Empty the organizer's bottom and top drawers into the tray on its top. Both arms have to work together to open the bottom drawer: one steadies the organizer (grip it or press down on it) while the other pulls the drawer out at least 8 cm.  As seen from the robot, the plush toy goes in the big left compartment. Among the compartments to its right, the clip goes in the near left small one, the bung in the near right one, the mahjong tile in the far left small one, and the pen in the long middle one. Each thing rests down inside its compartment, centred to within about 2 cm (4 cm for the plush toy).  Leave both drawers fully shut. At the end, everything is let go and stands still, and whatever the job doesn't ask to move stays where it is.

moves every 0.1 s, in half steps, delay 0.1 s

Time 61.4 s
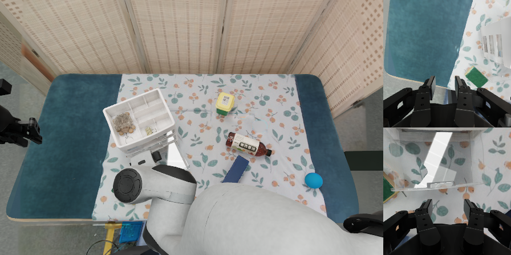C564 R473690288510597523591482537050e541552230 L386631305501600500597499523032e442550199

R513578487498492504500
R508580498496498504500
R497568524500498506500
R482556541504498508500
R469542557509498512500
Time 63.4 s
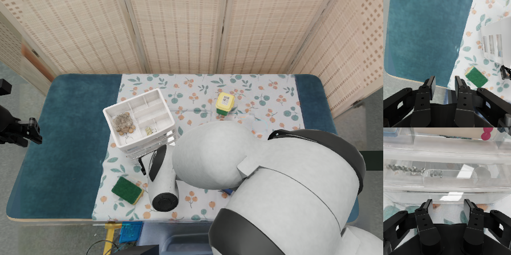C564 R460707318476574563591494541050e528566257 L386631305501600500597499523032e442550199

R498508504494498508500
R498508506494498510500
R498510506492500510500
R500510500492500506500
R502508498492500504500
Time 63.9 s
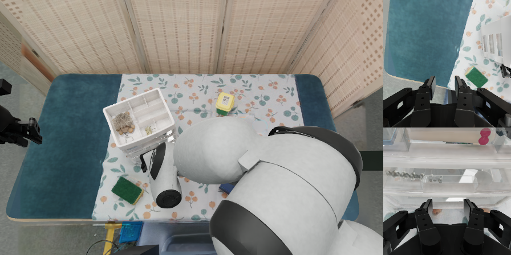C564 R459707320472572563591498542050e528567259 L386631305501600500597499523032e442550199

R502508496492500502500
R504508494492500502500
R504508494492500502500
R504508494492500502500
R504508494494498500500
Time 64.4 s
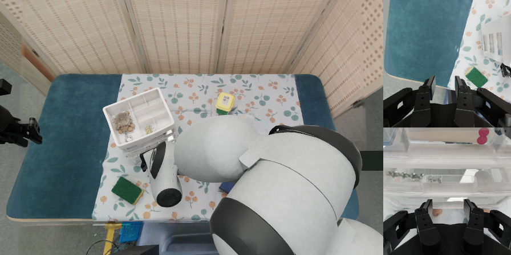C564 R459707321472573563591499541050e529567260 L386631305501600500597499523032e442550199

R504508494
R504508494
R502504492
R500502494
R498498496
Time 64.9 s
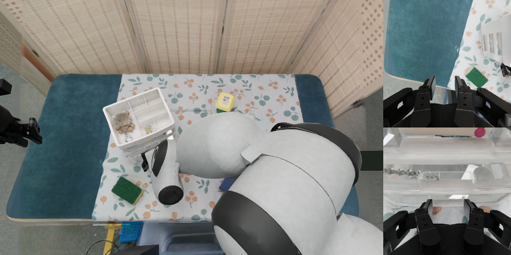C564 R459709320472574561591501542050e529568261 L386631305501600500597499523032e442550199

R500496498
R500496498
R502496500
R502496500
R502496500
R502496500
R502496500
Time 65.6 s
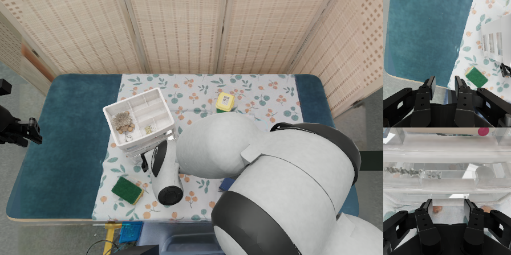C564 R459709320471574561591500542050e529568261 L386631305501600500597499523032e442550199

R502496500
R502496500
R502496500
R502496500
R502496500
R502496500
R509480478502502502500
R518464455504504502500
R518426453498504500500
R518392457492506498500
R513362475490506496500
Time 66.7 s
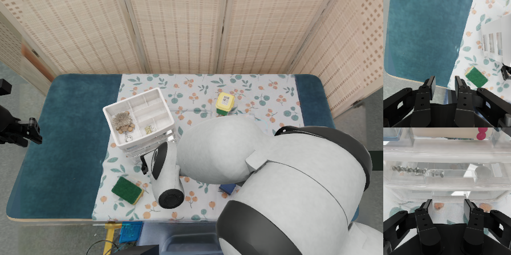C564 R459705317471575560590500543050e531565257 L386631305501600500597499523032e442550199

R512348491490504494500
R516390497494504496500
R520440495496504498500
R523488489496506498500
R519518485494508496500
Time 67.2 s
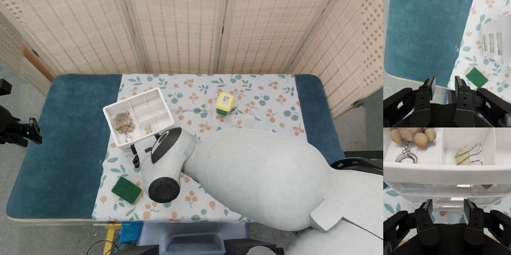C564 R459681316472577557590501544050e539555243 L386631305501600500597499523032e442550199

R515524487494506496500
R510520490496506498500
R508516496498506498500
R504510500
R500506504
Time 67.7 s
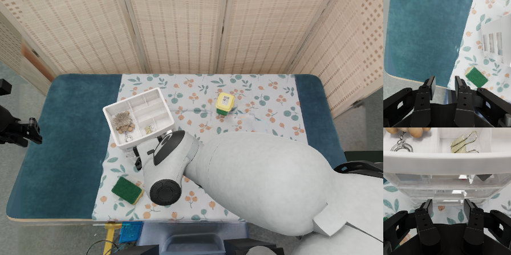C564 R461683314474578556591501542050e539555242 L386631305501600500597499523032e442550199

R498504504
R498502504
hold
hold
R496498502
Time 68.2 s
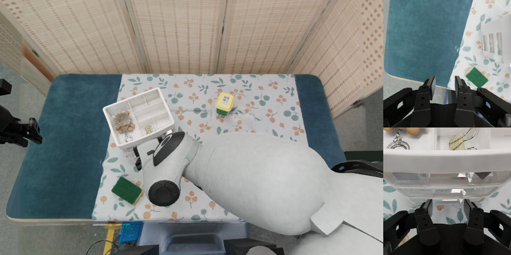C564 R461684314475578557591500540050e539555242 L386631305501600500597499523032e442550199

R496498502
R496498502
R496498502
R496498502
R496498502
R496498502
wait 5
R493502514498498500494
R489504524498498500494
R487504527498498500495
R489504530
R491506526
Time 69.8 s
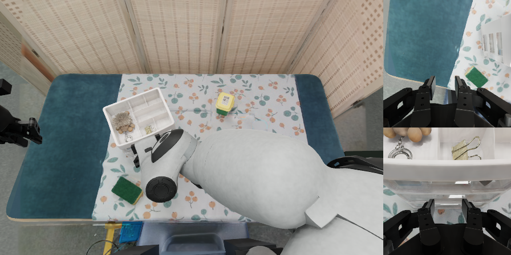C564 R459684317475578557591500541044e538556244 L386631305501600500597499523032e442550199

R493504524
R495502518
R497502518
R497500518
R497500520
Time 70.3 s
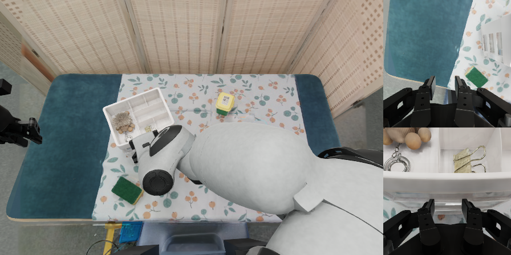C564 R457685321475578557591499541044e537557247 L386631305501600500597499523032e442550199

R497500516
R499500512
R502500508
R502500508
R502500508
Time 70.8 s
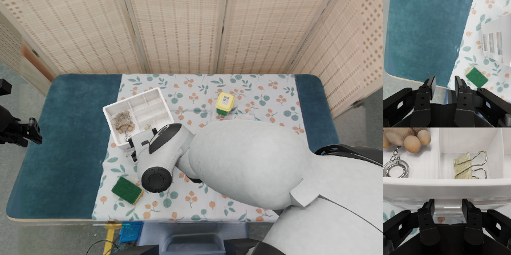C564 R457685322475579557591499541044e536558248 L386631305501600500597499523032e442550199

R502500508
R502500508
R502500508
R504500506
R504500504
R504500502
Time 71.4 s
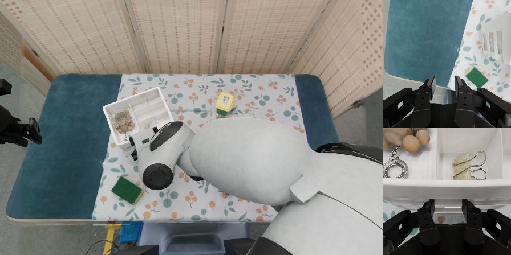C564 R457685323474579556591501542044e536558249 L386631305501600500597499523032e442550199

R504498500502502500520
R504498500502502500520
R502498500502500500518
R498498496502500500507
R498496494502500500506
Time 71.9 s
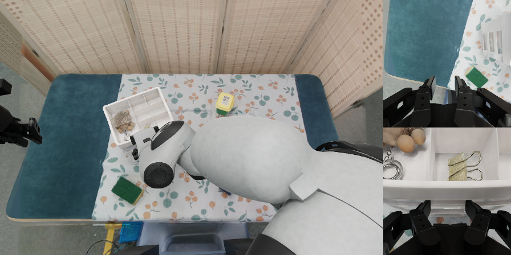C564 R457685324475579556591501541058e536558249 L386631305501600500597499523032e442550199

R498496496502500500506
R498496496502500500506
R498496496502500500506
R498496496502500500506
R498496496502500500506
R498496496502500500506
R503496484502500500506
R507496474502498500506
R516496457500498500506
R525496441500498500506
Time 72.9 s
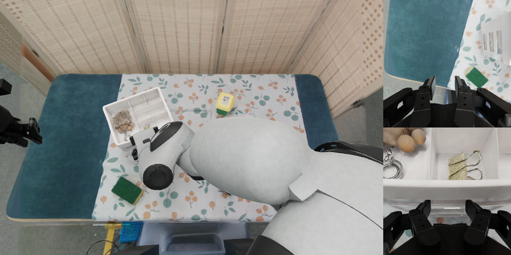C564 R457685323475579557591500540058e536558248 L386631305501600500597499523032e442550199

R531494427500498500506
R536494417500498500506
R536494416498498500506
R536492416498498500506
R536492417498498500506
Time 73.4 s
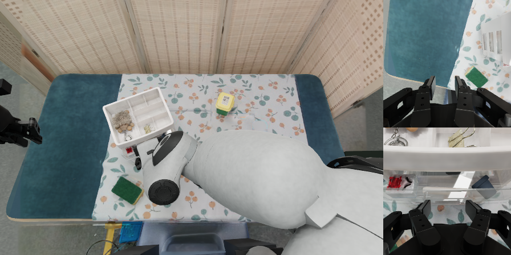C564 R461685314475578557591501540058e538555243 L386631305501600500597499523032e442550199

R534492421500498500506
R527492437500498500506
R525492443500498500506
R522492451500498500506
R520492455500498500506
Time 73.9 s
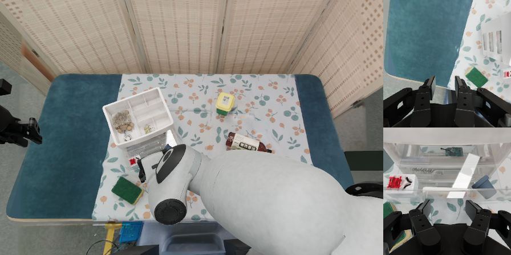C564 R465685304475579556592501540058e541553236 L386631305501600500597499523032e442550199

R520492459500498500506
R518492463500498500506
R518492465500498500506
R517494467502498500506
R517494467502498500506
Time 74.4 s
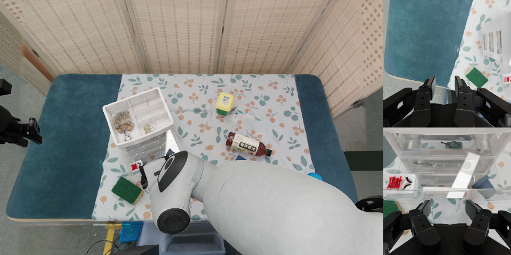C564 R467685299475579556592501540058e542552232 L386631305501600500597499523032e442550199

R517494469502498500506
R515494475500498500506
R513494481500498500506
R511494484500498500506
R511494486500498500506
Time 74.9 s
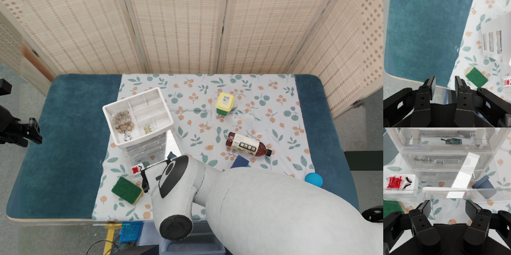C564 R468685297475579556592501540058e543551230 L386631305501600500597499523032e442550199

R511494488500498500506
R511494488500498500506
R509494488500498500506
R508494490500498500506
R504494494500498500506
R502496500500498500506
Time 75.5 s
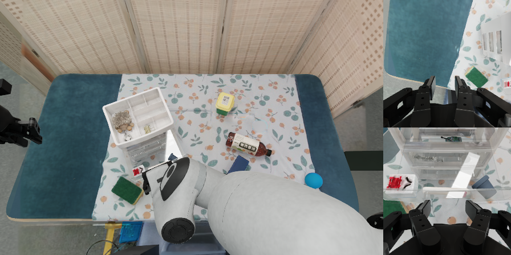C564 R470685295475579556591501541058e544551229 L386631305501600500597499523032e442550199

R500496504502498500506
R498496504500500500506
R498496506500500500506
R498496506500500500506
R498496502500500500496
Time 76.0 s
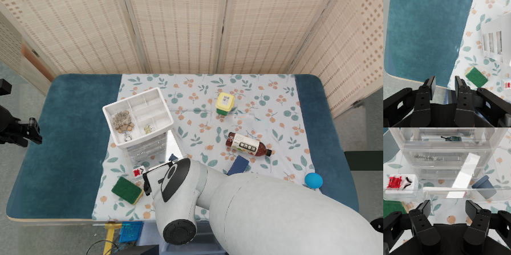C564 R470685294474579556591501541058e544551228 L386631305501600500597499523032e442550199

R498496500
R505486484496502498500
R511476468490502496500
R518472465484502491482
R519468469482500489482
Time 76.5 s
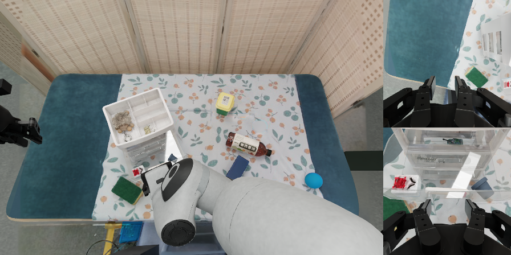C564 R469682293475580554591500542053e546550225 L386631305501600500597499523032e442550199

R521466477482498489485
R525470483483498487500
R527472487481496487500
R523476487479494485500
R521478487477494483500
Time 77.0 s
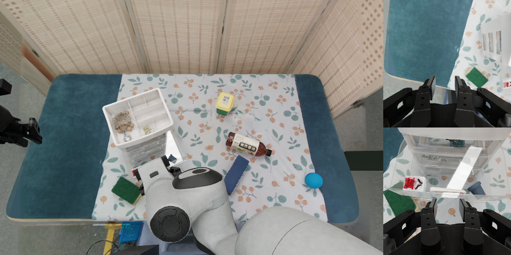C564 R470673291477585547589499545036e552549215 L386631305501600500597499523032e442550199

R519480487475494481500
R520482495469492477500
R518480509463488470500
R515486529457486468500
R510494540455484466500
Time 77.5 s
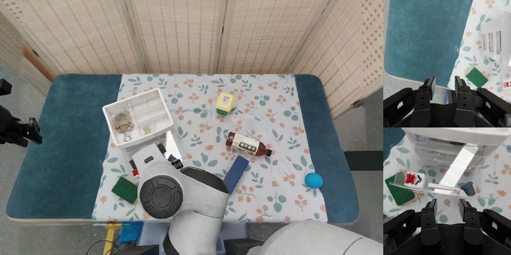C564 R473664291485593533585495552036e563549213 L386631305501600500597499523032e442550199

R508506550453482466500
R504520554454482464500
R498534556454482464500
R490544552455484466500
R484550543461488470500
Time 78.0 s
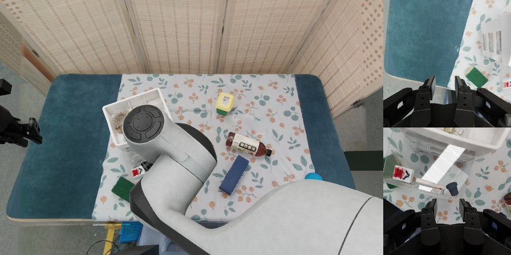C564 R478657300500599511577493563036e560549220 L386631305501600500597499523032e442550199

R483552533465490474500
R485552525471492479500
R487550517473494483500
R489546514475496485500
R491542512475496487500
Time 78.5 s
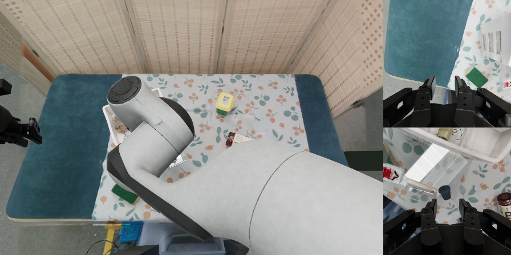C564 R478660307512599499572492569036e547550229 L386631305501600500597499523032e442550199

R493542512475496487500
R493542512476498489500
R492540508480500491500
R492540502482502493500
R490538496484502495500
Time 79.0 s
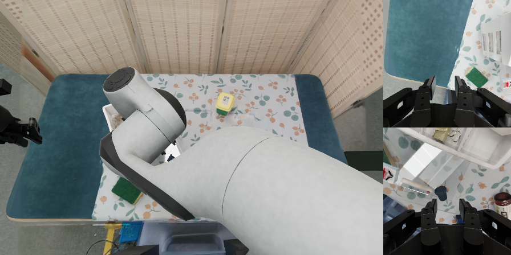C564 R478661310517598495569492572036e542552232 L386631305501600500597499523032e442550199

R492536494484502495500
R492534492484502495500
R492534492484502495500
R492532496488502495500
R496530502492502496500
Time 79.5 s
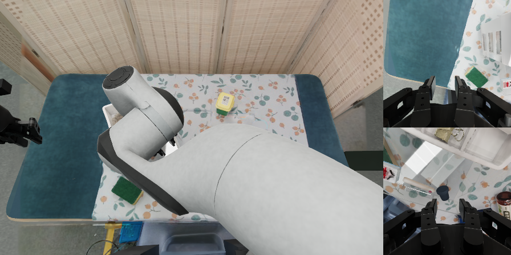C564 R477662309517598491569495572036e540552234 L386631305501600500597499523032e442550199

R498524502
R500512500
hold
R502494496
R502490496
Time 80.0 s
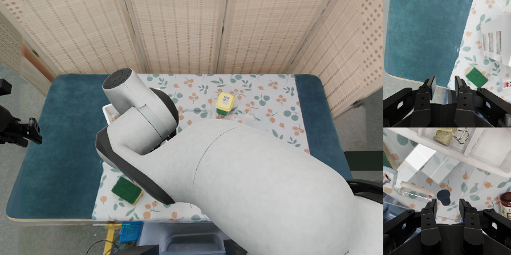C564 R476666310520597487570495571036e536554237 L386631305501600500597499523032e442550199

R502492494
R504492494
R504494494
R504494494
R504498494
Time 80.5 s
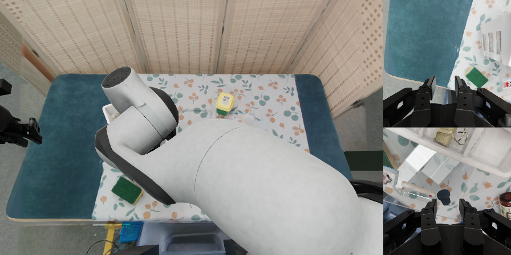C564 R476665310519597488570495571036e536554236 L386631305501600500597499523032e442550199

R504502494
R504504494
R504506494
R502504496
hold
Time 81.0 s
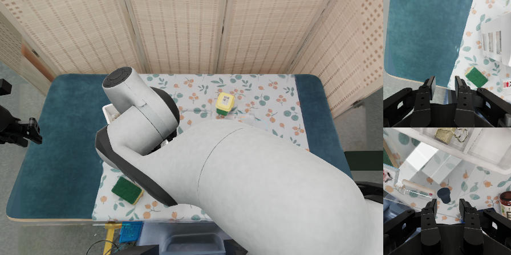C564 R477665309519597487570496571036e537554236 L386631305501600500597499523032e442550199

hold
hold
hold
hold
hold
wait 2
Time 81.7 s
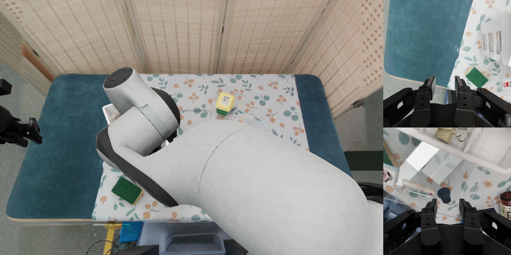C564 R477665309519597488570496571036e537554236 L386631305501600500597499523032e442550199

R498520498490498504500
R494540496478498505500
R494540498480498505500
R496548504476498503500
R494550508476498503500
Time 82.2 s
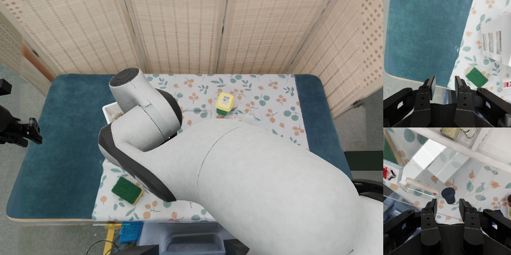C564 R477668307516597482569503572036e536554237 L386631305501600500597499523032e442550199

R490546508476498503500
R487540511482498501500
R487534513488498497500
R485528511492498498500
R484520509494500498500
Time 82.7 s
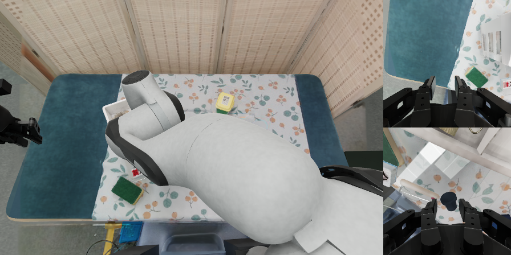C564 R478675307514595473569510572036e532557241 L386631305501600500597499523032e442550199

R486518509
R487520511
R487524513
R487524513
R487522513
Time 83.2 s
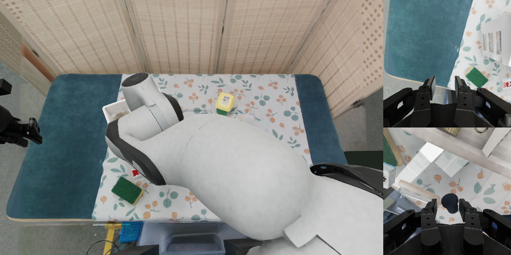C564 R477677306515595472569510571036e531557242 L386631305501600500597499523032e442550199

R487522513
R487522513
R487522513
R487520513
R489518512
R490512510
R492506508
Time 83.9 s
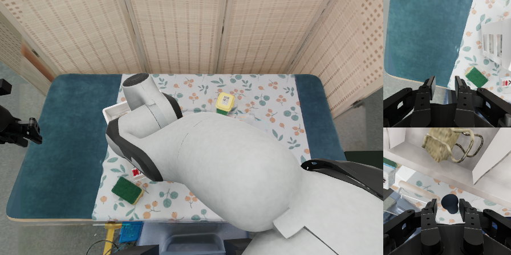C564 R477679307515595471569511571036e529558243 L386631305501600500597499523032e442550199

R494502504
R498496502
R502492498
R506494494
R506494492
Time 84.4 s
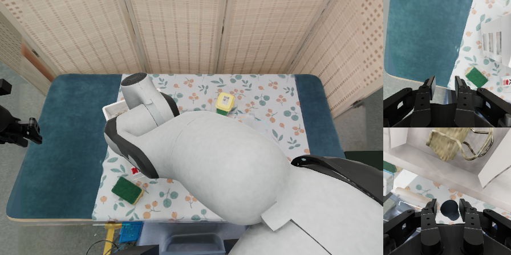C564 R475680309514595472569511571036e528560245 L386631305501600500597499523032e442550199

R506496492
R506496492
R506496492
R506496494
R504496496
